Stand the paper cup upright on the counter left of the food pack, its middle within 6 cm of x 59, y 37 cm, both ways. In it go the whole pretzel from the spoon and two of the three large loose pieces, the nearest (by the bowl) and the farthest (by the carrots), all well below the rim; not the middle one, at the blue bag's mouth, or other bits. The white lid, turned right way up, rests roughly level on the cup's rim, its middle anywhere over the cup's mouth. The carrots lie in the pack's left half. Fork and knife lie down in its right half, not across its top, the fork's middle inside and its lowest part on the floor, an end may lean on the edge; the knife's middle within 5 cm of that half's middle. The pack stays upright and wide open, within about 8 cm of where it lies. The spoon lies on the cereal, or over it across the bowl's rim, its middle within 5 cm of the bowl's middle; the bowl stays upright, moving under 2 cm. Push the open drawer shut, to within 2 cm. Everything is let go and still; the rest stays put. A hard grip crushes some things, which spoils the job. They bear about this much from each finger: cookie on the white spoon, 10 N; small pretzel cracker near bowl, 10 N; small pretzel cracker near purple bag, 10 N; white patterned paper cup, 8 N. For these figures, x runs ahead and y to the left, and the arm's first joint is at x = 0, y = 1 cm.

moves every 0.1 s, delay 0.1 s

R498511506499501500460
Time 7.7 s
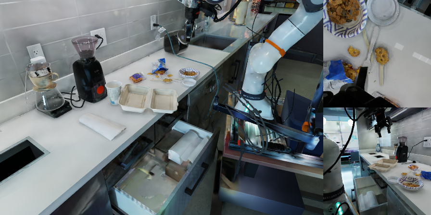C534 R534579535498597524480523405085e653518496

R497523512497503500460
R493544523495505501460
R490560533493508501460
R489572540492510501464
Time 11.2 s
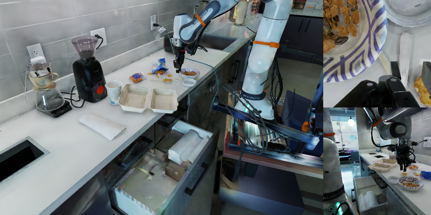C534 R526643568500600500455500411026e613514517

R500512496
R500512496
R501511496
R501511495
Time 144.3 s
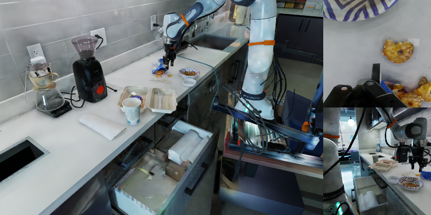C534 R511647588501600500447500415062e595522528

R501532503
R502524502
R502514501
R502506501
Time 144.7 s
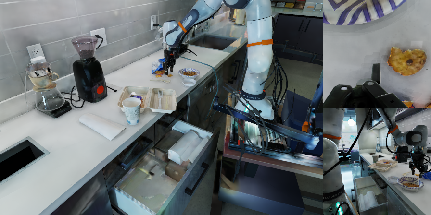C534 R511655589501600500447500415062e590524530

R502501501
R502500501
R503500500
R503500500
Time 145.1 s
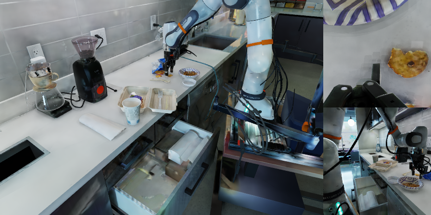C534 R511656589501600500447500415062e590525530

R503500500
R504500500
R504500499
R504500498
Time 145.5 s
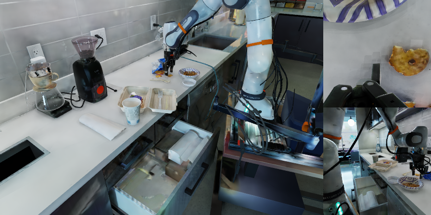C534 R511656590500600500448500415062e590525531

R503499498
R502498498
R501497498
R501497499
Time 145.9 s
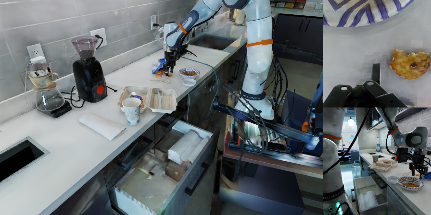C534 R511657589500600500448500415062e590525531

R501498499
hold
hold
hold
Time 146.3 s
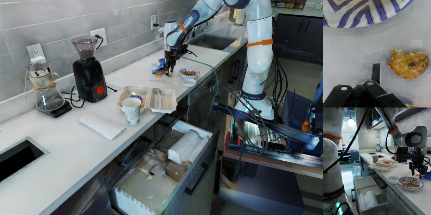C534 R512656589500600500448500415062e591524530

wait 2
R500503501
R500506500
R501509500500502500500
R500511501
R499512501
R498512502
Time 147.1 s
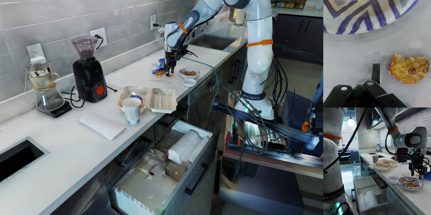C534 R513658588500600500448499415062e591524530

R497511502
R497511503
R496511503
R496511503
